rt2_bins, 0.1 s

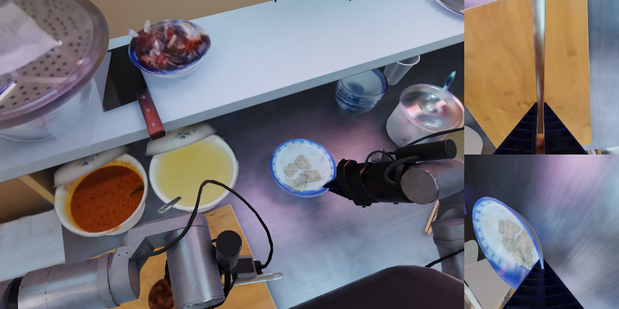R 385 -320 71, 51 24 -82, -75 -34 -57, 3. L 261 66 94, 0 0 -100, -98 18 0, 11. Camera 147 35 817, 48 -18 -86, -35 -94 0

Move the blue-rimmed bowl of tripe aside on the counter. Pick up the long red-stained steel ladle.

0 128 128 128 128 128 128 255 128 128 128 128 128 128 255
